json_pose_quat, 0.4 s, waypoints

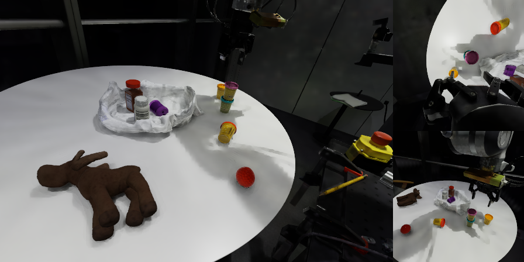R 598 -172 165, 2 -1 -100, 21 98 0, 83. Camera 287 464 351, 45 -69 -57, -78 -61 13
{"arm": {"position": [0.598, -0.172, 0.165], "rotation": [0.012, 0.105, 0.994, -0.002], "gripper": 0.083}}

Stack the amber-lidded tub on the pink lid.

{"arm": {"position": [0.646, -0.238, 0.089], "rotation": [0.000, 0.100, 0.995, -0.002]}}
